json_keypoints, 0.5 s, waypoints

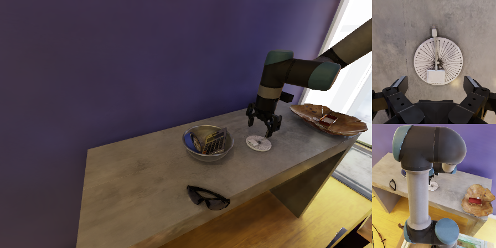R 454 243 74, 0 0 -100, -100 5 0, 85. Camera 120 759 452, 75 -39 -54, -47 -88 -2
{"arm": {"points": [454.1, 242.9, 194.5, 506.4, 240.2, 74.4, 401.6, 245.5, 74.5]}}

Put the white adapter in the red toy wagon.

{"arm": {"points": [453.0, 234.2, 178.9, 490.3, 232.2, 58.7, 414.9, 235.9, 59.0]}}
